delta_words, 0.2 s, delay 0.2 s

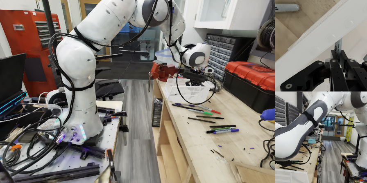R 402 437 832, 3 100 3, -75 0 66, 11. Camera 469, 1 45 89, 100 -2 0

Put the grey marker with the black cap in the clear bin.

R right 5 down 1 away 1 tipaway 2 ccw 1 tipright 1 open 15
